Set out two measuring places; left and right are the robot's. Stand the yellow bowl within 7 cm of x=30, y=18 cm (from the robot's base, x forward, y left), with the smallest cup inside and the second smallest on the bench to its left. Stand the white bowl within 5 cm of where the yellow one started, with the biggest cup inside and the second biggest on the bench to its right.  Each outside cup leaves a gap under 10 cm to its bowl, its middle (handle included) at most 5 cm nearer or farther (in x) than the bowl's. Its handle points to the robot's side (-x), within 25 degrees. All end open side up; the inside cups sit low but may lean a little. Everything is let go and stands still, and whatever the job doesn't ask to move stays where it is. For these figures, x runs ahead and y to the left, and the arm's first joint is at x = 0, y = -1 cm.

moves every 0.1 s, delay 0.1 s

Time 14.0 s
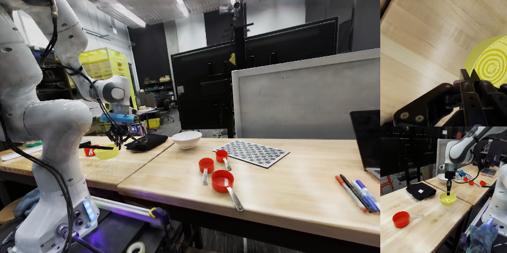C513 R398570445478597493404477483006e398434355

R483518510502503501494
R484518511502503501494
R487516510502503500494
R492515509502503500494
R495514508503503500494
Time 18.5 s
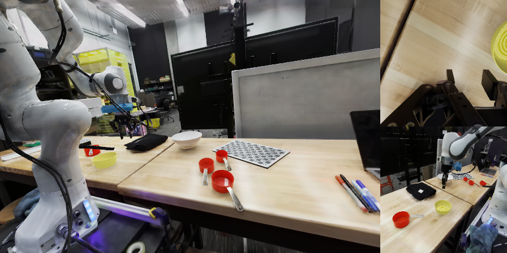C513 R409559456497600502400497492042e396434353

R548500520496505486500
R549501522496505486500
R549502524497505486500
R549503525497506486500
R549503526498506486500
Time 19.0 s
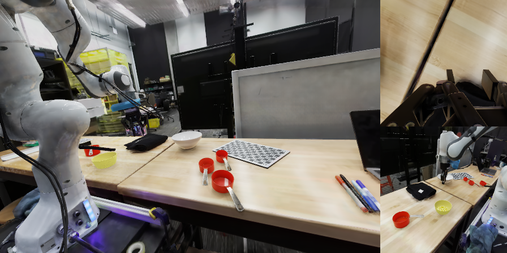C513 R425558461512599500401512498042e396433360

R549503526499506486500
R549503526499505486500
R549503526499505486500
R547503526499505486500
R536503522499504489500
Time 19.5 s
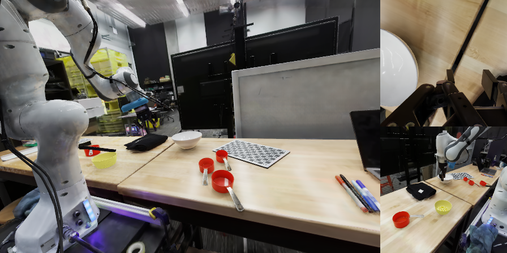C513 R441558467527596498404527504042e398434369

R531503520499504491500
R528503518499503492500
R528502517499503492500
R526501515499503492500
R522502512499502494500
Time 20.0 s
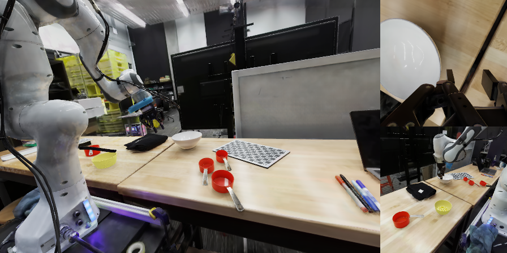C513 R450558472536593497407536507042e400435376

R519502511499502495500
R518501509499502495500
R518501509499502495500
R519501509499502494500
R519501509499502494500
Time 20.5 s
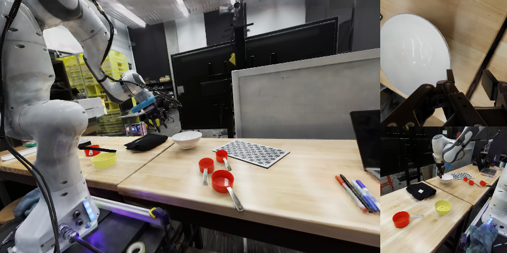C513 R454559474539592497408539508042e401436379

R517501508499502495500
R514501507499502496500
R512501505499501497500
R511501504498501497500
R511501504498501497500
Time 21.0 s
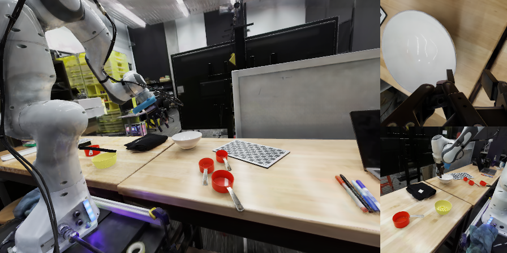C513 R456559476541591497409541509042e402436380

R510501504498501497500
R509501503498501498500
R505501501
hold
hold
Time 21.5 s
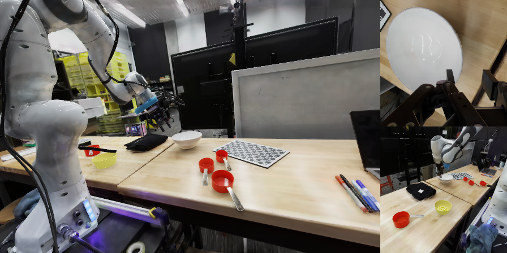C513 R459559477543590496410543509042e403437382

hold
R499499499
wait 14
R504509498
R508518498
R514531498
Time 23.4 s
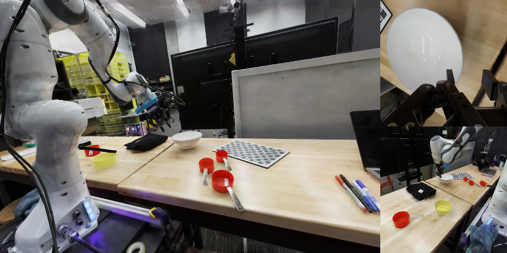C513 R460559476543590494410544509042e403437383

R518541500
R517543502
R516541504
R512534505
R511527507
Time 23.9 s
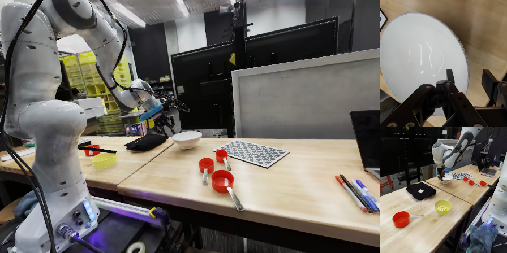C513 R465570474543590493411544509042e406439389

R509519508
R507513509
R506509510
R505507510
R505506510503500500460
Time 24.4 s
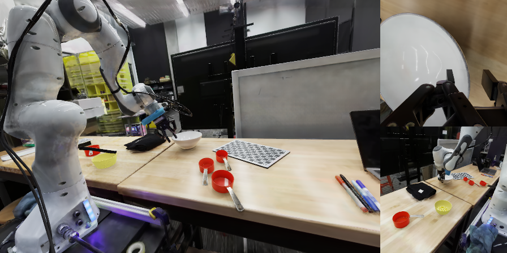C513 R466575473543590493410544509042e408441392

R505506509503500500460
R505507509503500500460
R504507507502500500470
R503505505501500500479
R501503503500500500488
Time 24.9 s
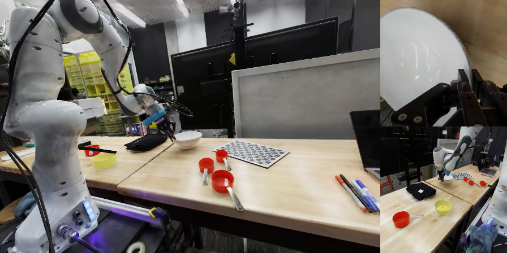C513 R467576475543590495410543510009e408442393

R500501501500500500493
R500502500500500500493
R500496499500500500493
R500491499
R500481499
R499471499
R499465498
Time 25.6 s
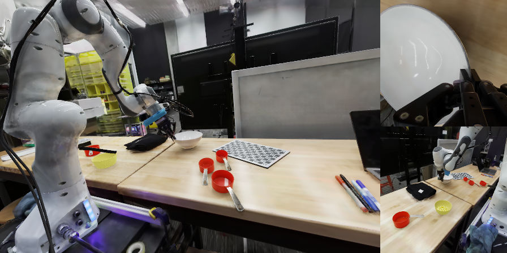C513 R468576476543590496411544510007e409442393

R498459497
R497462495
R496468493
R495475492
R494480492
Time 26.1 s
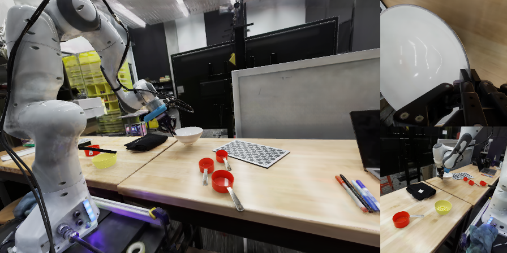C513 R469570478544590497411544511007e408441391

R493482492497500501493
R494483493
R495487495
R497492496
R498498496
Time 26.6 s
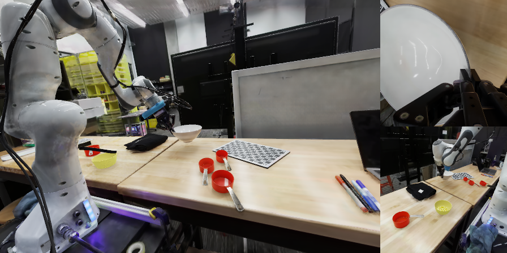C513 R468565476543590495411544510007e406439388

R499503497
R500504498
R501503500
R502502502
R502501503
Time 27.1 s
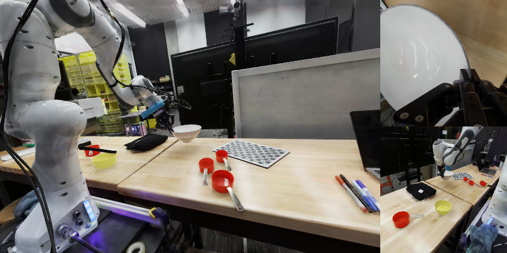C513 R467565475543590495410543509007e406439387

R502501503
R502501503
R502501503
R502501503
R502501503
R502501503
R502501503
R502501503
R501501503
R501501502
R501502502
R500502501
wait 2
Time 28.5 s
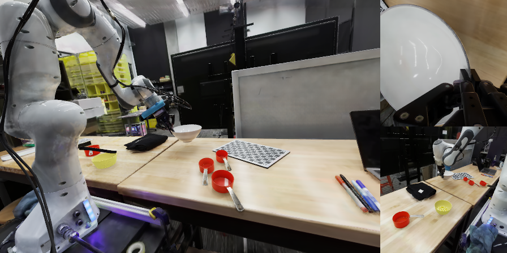C513 R467565475543590495410543510007e406439387

hold
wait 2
R494499494500506500493
R488499487500511499493
R479499479499518499493
R471498470498523500493
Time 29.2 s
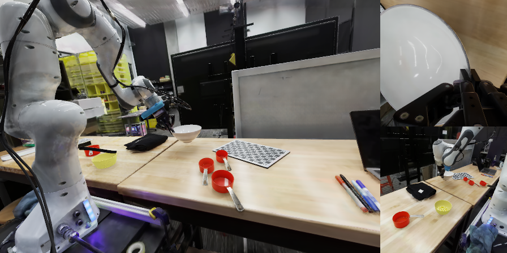C513 R467566475543590494411543516007e406439387

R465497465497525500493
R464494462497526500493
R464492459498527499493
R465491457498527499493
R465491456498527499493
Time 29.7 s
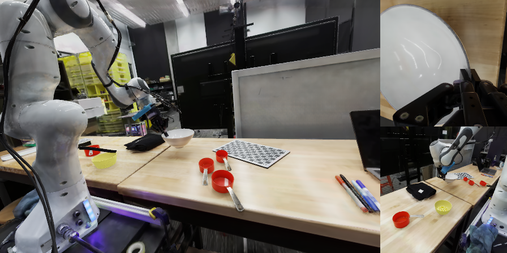C513 R457567467538590480420543543007e404438386

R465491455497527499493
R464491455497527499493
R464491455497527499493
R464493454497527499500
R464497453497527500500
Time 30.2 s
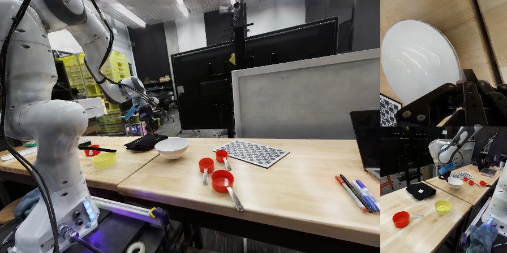C513 R446565457529590469440543568000e401437383

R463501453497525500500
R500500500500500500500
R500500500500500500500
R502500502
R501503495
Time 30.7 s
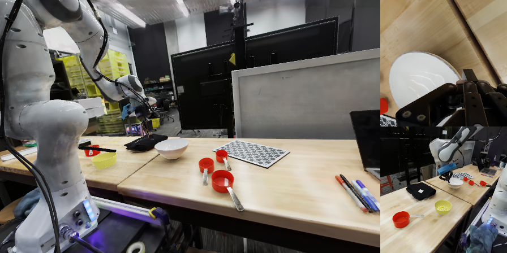C513 R441564453524591466452542577000e400436379

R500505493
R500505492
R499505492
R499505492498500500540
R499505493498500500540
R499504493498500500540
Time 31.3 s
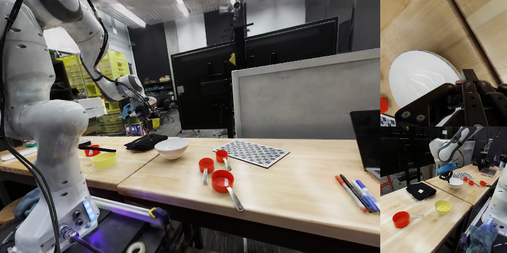C513 R441564453524591466452542577002e400436380

R500503494498500500531
R500501496499500500523
R500499497499500500514
R500498498500500500505
R500498499
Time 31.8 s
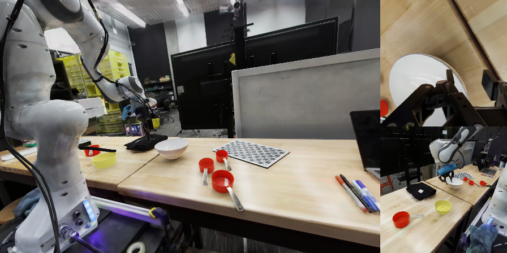C513 R441566452523590464452543577043e400436380

R500498499
R500498499
R500498499
R500498499
R500498499
R500498499
R505498504499494500500
R510497510498488500500
R517499515498481500500
R522501521497476500500
R525514519498480501500
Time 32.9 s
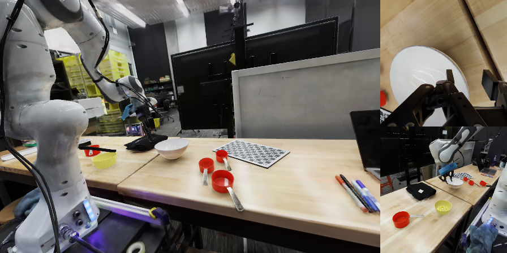C513 R443565452527590465444545570043e400436381

R527527516499485501500
R524535510500491501500
R520538506500494501500
R514535504501496501500
R509531503501497501500
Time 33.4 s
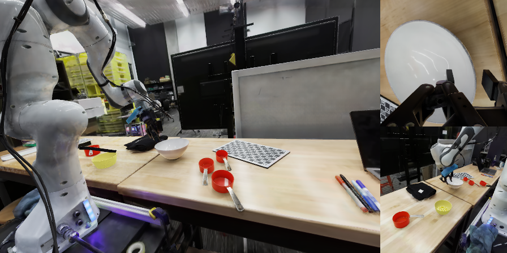C513 R451571453532589467435546561043e403438384

R506523504501497501500
R504516506502497500500
R503512507502497500500
R502509507502498500500
R502509507502498500460
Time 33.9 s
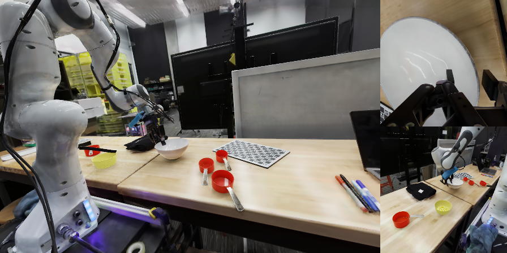C513 R453575453531589467434546560043e404439388

R502509507502498500460
R502509507502498500460
R501508505501499500469
R501507503501499500478
R502504501500500500487
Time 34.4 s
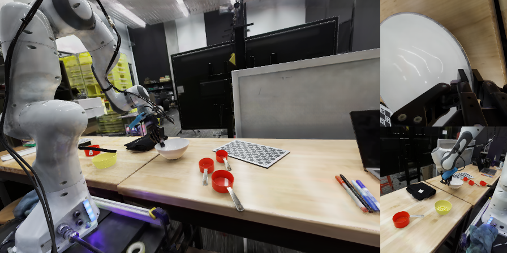C513 R453577454532589468433545560010e404439388

R501502500500501500492
R500503500500501500493
R500497500500501500493
R500492500
R500482500
R500472500
R500465500
R498460500
